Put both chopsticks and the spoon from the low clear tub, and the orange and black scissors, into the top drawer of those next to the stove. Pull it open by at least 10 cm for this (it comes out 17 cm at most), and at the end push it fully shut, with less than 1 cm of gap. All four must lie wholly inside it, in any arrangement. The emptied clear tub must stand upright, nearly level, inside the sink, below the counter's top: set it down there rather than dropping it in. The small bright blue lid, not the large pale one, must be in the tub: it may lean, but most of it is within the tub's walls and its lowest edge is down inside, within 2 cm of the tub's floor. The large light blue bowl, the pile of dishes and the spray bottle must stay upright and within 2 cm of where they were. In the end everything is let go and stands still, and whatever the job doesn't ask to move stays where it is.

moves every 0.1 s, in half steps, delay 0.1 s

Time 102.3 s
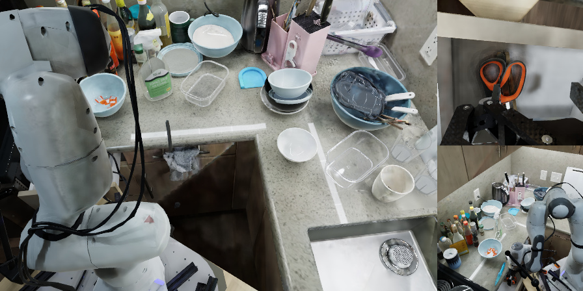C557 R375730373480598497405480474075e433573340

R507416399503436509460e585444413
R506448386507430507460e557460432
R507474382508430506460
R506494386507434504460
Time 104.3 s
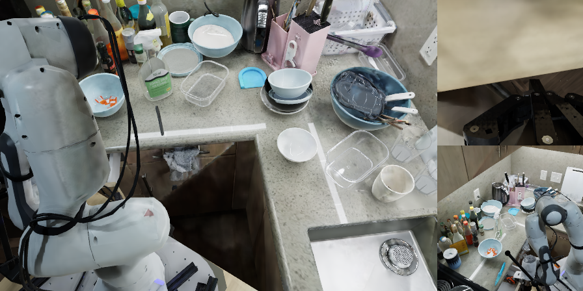C557 R363741341471595487450473418000e421584349

R506496577499518512500
R510496586500530507500
R514496591501538506500
R516494590502546504500
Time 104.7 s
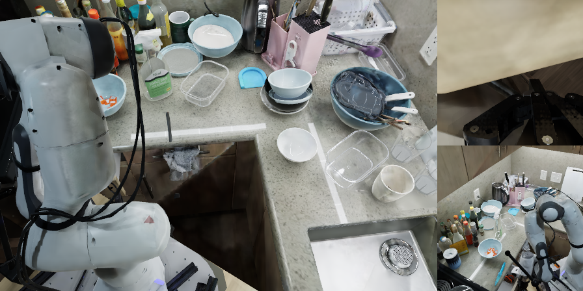C557 R365742348467594489442471424000e426585352

R519492590503552502500
R522492589504554501500
R526492590506554499500
R528492591507554497500
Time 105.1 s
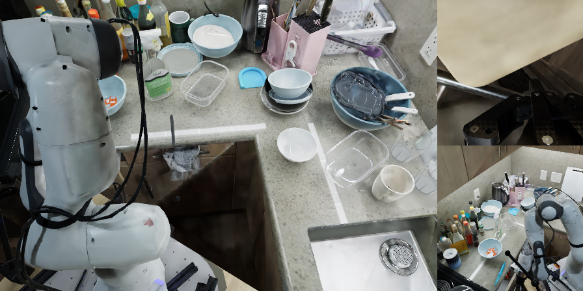C557 R368742358466594496425471441000e429586353

R530490592507554497500
R530488592508554496500
R529486589509550497500
R520486574509538497500
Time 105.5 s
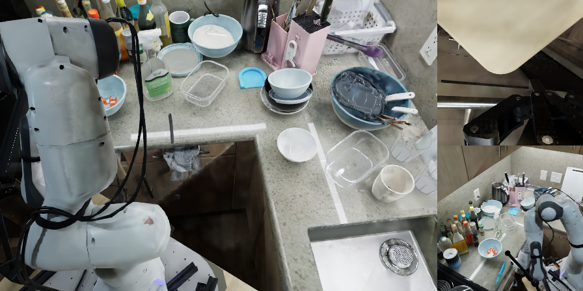C557 R373743368469595506411473463000e428586353

R518484567509532497500
R518482560508530498500
R517482557508528498500
R516480554508524498500
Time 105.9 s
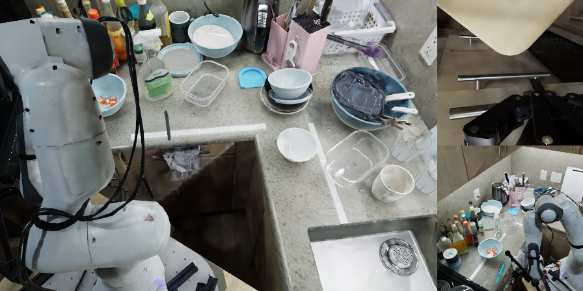C557 R376743374472595512406475478000e425586353

R513480549508518498500
R508480546508512498500
R503480545509508501500
R502480547509506501500
